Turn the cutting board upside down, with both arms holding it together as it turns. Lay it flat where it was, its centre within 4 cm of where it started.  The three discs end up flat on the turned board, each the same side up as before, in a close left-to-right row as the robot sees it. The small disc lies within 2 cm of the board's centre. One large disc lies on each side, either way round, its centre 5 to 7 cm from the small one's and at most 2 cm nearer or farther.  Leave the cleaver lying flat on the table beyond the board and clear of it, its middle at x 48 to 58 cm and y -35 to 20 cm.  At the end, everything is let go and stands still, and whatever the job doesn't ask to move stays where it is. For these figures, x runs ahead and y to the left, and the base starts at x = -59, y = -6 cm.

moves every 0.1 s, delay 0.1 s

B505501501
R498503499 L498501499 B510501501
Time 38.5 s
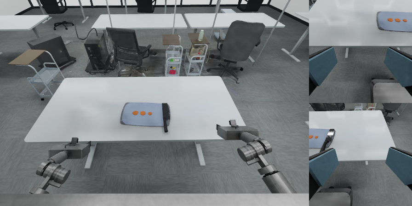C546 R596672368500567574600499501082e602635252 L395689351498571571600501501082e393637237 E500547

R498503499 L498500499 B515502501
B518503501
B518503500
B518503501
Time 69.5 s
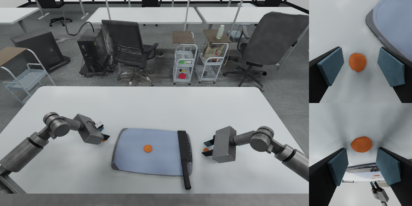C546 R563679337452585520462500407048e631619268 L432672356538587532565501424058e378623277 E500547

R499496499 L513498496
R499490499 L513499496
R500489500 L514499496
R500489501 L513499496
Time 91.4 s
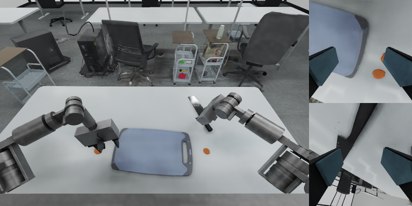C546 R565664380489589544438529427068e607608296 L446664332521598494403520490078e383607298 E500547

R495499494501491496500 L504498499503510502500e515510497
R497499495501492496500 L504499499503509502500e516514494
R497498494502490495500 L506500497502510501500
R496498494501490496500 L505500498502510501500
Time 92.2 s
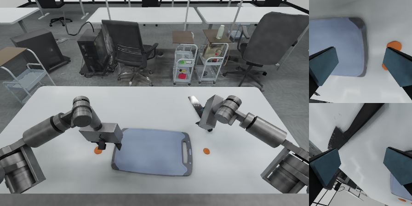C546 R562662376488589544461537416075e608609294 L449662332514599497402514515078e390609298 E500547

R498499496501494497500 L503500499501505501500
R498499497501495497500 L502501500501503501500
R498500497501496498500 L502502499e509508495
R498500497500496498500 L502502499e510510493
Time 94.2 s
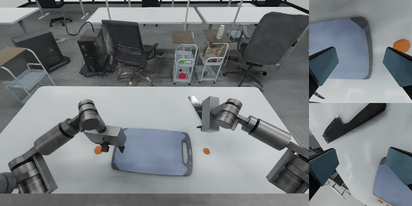C546 R559660371488589545488543411082e611608294 L451665331513599498403513522078e399616293 E500547

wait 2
R499501500500499499500e499500501
R497501498500497498500e498501501
R496501494499493497500e498502500
R494501491499489495500e497502500
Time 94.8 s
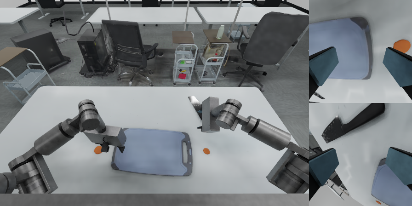C546 R559661370489589544494543410082e611608294 L451665331513599498403513522078e399616293 E500547

R491501490500486494500e496502500
R490502488499484493500e495503499
R489502485499482493500e494503499
R487501484500479492500e495504499
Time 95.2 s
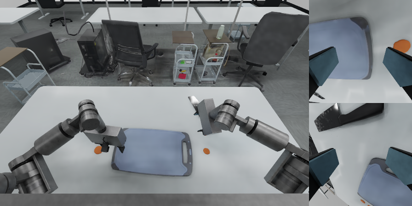C546 R556661366488591540517542411082e609609294 L451665331513599498403513522078e399616293 E500547

R488501483499478491500e493503499
R487501481499476491500e492504499
R487501481500475491500e493504498
R488501480500474491500e493504498
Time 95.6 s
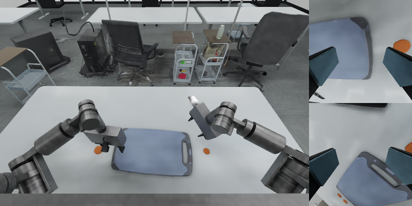C546 R550661357488593535556535425082e606610293 L451665331513599498403513522078e399616293 E500547

R488500480500473491500e492504498
R488499480499474492500e492503499
R489499480499474492500e492503499
R490499482500475492500e493503498
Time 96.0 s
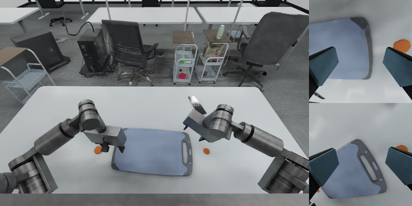C546 R546661349488595529583526451082e604612293 L451665331513599498403513522078e399616293 E500547

R490499483500477493500e493503498
R492499484500478494500e494503498
R493499485500479495500e495503498
R494498487500482496500e495503498
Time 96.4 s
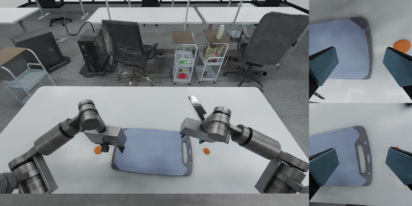C546 R542660342488596525597516483082e601613292 L451665331513599498403513522078e399616293 E500547

R495499489500485496500e496502499
R496500491501488497500e497502499
R497500494501491498500e498502499
R498500496500495498500e498501500
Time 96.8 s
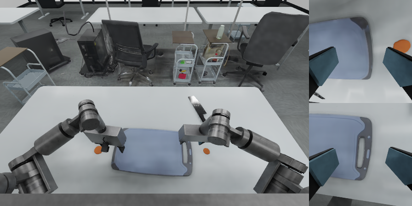C546 R540660337488597523599511506082e599613291 L451665331513599498403513522078e399616293 E500547

Re498500500
hold
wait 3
R500506497498499501500 L501505500
R499511493496499501500 L501509499
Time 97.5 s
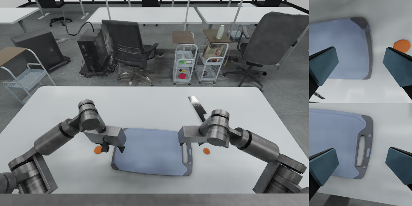C546 R540660336488597522599510508082e599614291 L451665331513599498403513522078e399616293 E500547

R499512492495500500500 L501510499
R499512492495500500500 L501510500
R499512492496500500500 L501510499
R499512492496500500500 L501510499
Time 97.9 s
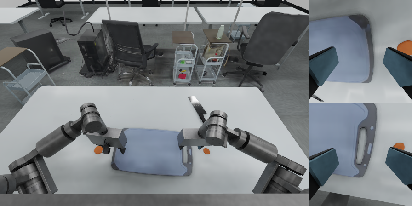C546 R540665333488598515599511507082e598615290 L452669331513599498403513521078e399617292 E500547

R499512491496500500500 L501510499
R499510493496500500500 L501508500
R498510493496500501500 L501509500
R498511492496500501500 L501509500
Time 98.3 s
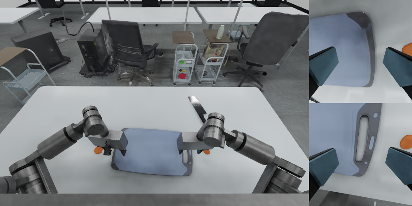C546 R539669330487599509599512507082e598616289 L452673331513599498403513521078e400618290 E500547

R499512492496500500500 L501510499
R499512492496500500500 L500510499e505506494
R498512492496500500500 L500510499e505506494
R499512493496500500500 L501509499
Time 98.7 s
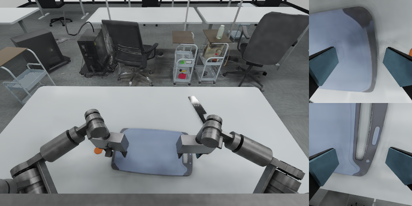C546 R538674326487599503599513506082e597617288 L453677330513599498403513522078e400620289 E500547

R499512495 L501508500
R500511498 L500507500
R500510499 L500505500
R500509499 L500504500
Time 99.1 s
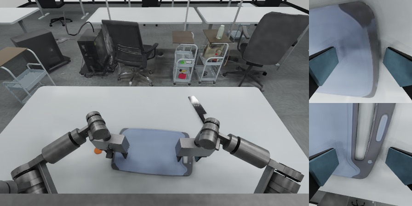C546 R538678324486599500599513506082e597618286 L453680330513599497403513522078e401620288 E500547

R500507500 L500504500
R500503500499500500471 L500502500500500500474
R500500499499500500471 L499500500500500500474
R500500500500500500485 L499500500500500500488
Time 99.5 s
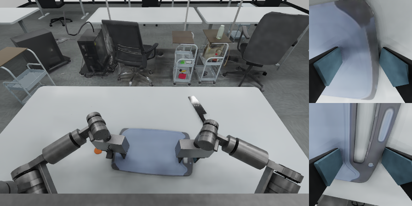C546 R539681324487599499599513505063e597618286 L452681331512599497403513521060e401621287 E500547

R499500500500500501495
hold
hold
hold
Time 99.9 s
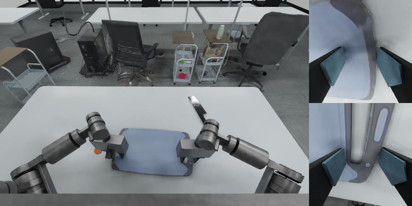C546 R539681324488599499599513504056e597618286 L452681331512599497403512521054e400621287 E500547

R499495502502499501500 L502494500501500498500
R500489503503499502500 L502489501502500497500
R501488504506500507500 L502488501505498492500
R501487505510501512500 L503488501508496487500
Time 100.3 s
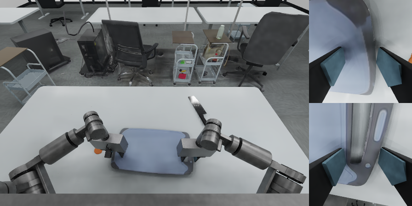C546 R540678325485599503599515505056e599619285 L452678331516599500403515520054e399621286 E500547

R501493501506501508500 L501494499505498492500
R501497501505501506500 L501496499504498493500
R500496503506502508500 L502495500505497491500
R501496502507503509500 L501496498506495491500
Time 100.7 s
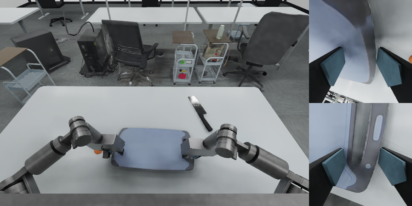C546 R540674327472595514596527505056e608622278 L452674331529595510405527517054e392626279 E500547

R502496503508504509500 L502497499507493490500
R502497503507505509500 L502498499507493490500
R502497502507506509500 L501498498506492491500
R503498502505507509500 L501498498504491490500
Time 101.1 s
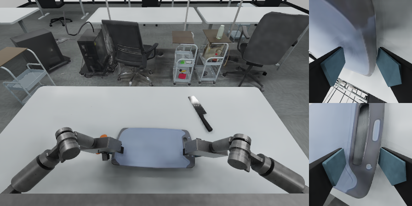C546 R541672329461588528592540503056e614626269 L453672332541588524409539511054e388631267 E500547

R503498502503507509500 L501497499502490490500
R503496505501507510500 L500496500499490489500
R503496505498507511500 L500495501497490489500
R504495505497507512500 L499496501497491489500
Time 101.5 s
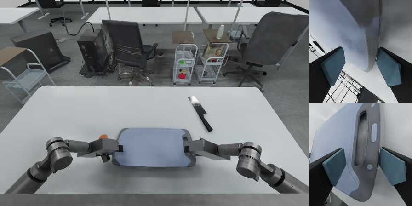C546 R542670331450579536583555494055e619628260 L453670332551579533416555497053e387634256 E500547

R504495506497506512500 L500495501497491488500
R504495505497506512500 L499495501497492488500
R505495505497506512500 L499495501497493487500
R505496504497505513500 L497496502497493487500
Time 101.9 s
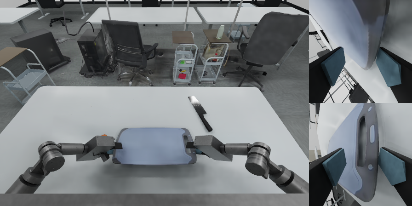C546 R544667334439570538570570484055e623628255 L453667333561570537430570485053e386635250 E500547

R504496504498504513500 L497496502497494487500
R504496503498504513500 L497496501497495487500
R503495502497505514500 L497496502497495486500
R503496502497505513500 L497496502497495486500e486497492
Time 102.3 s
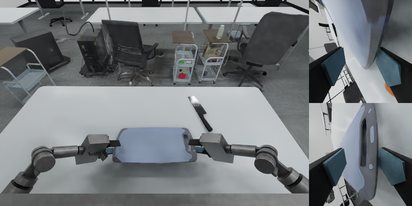C546 R545664335428557540553582478055e626628250 L452665334572557540448582477053e382635245 E500547

R503497502497505513500 L497497502497495487500e487497492
R503497502497505513500 L497498501497496487500
R503497502497505513500 L497497502498495487500
R502498502498504511482 L497498502498496490483
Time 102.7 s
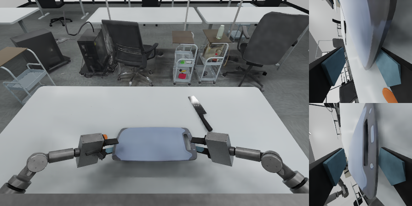C546 R545663336421545543535589472055e628628247 L452663335579544543466589471053e379634243 E500547

R502500502498503508482 L498500501498497492483
R501501501498500505466 L499501501498500495467
R499502499498497502471 L500501500497503498472
R498501500496495502486 L501501500497505498487
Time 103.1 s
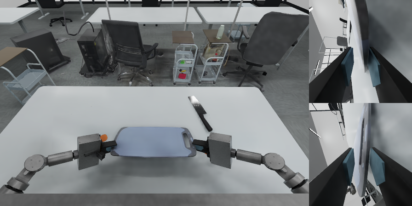C546 R545663336417537542525591468015e628628247 L452663335582537543476591466014e377633243 E500547

R498501501495494503500 L502501500496506498500
R498500502496494503500 L502501501496507498500
R498500501496494503500 L502501501496507497500
R498501501496494503500 L502501501496506497500
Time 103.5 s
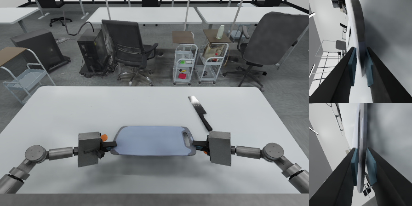C546 R544663335412536531524590463013e627627253 L452664334588536531477589462013e374631250 E500547

R499501501497495502500 L501501501497505498500
R498501501496495502500 L501501501497505498500
R498501501495494503500 L502501501497506498500
R498501502496494503500 L502501501496506498500
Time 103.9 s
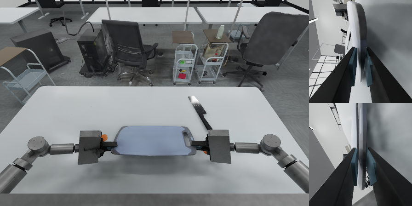C546 R544664335408535521524588459013e625626260 L453664334591535522477588459012e374629258 E500547

R498501501496494502500 L502501501496506497500
R498501501496495502500 L502501501496506497500
R498501501496494503500e487499517 L502500501496506497500
R498501501495494503500e484498520 L502500501496506497500
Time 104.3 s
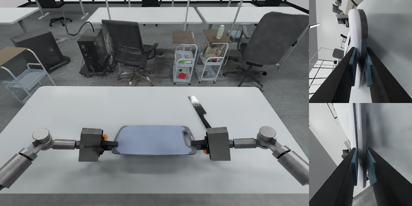C546 R543664335406532511525586456013e623625267 L454664334594532512476587456012e375627265 E500547

R497499503496495503500 L502500501496505498500
R498500501498497501494 L501500502498502499494
R499500501500500500494 L500500501499500500493e506502502
R500501500500500500495 L500501500498500500495
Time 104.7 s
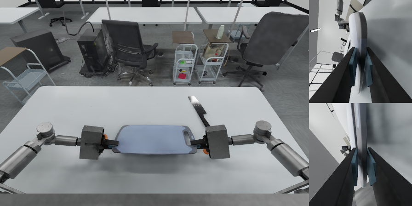C546 R543664335405530504525585454012e619623273 L454663335595530506476586456012e376625271 E500547

L501501500499500500495
L501500500499500500495
hold
hold
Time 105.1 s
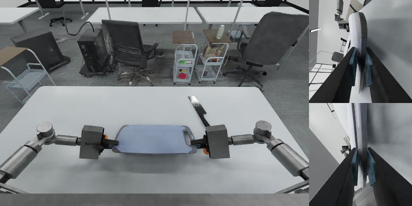C546 R543664336405530505524586454012e619623273 L454663335595530506476586455012e377625271 E500547

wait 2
R500495498496501501506 L500495497495499499506
R500489496492501501500 L500490496492499499500
R500491496494500501500 L500491496493500499500
R500490497494500501500 L500490496492499499500
R500488496492501501500 L500488496491499499500
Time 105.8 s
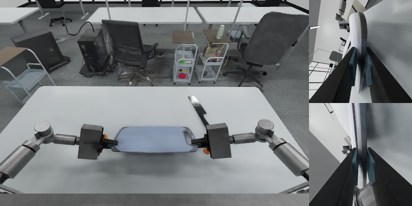C546 R543659334404529503523581446011e621623272 L454659333596529503478581446012e376625270 E500547

R500488496491501501500 L500488496491499499500
R500488496491501501500 L500488496491499499500
R500492498495501501500 L500492497494499499500
R500492498495500501500 L500492498494499499500
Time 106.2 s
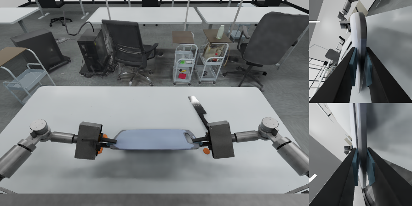C546 R542654333404527501520574436011e623622272 L454654332596528502480574436011e374624270 E500547

R500488497491501501500 L500489497491499498500
R500488497490501501500 L500487498490499498500
R500489497492501501500e500501499 L500488498491499499500
R500488498491501502506e500502499 L500488498491499499500
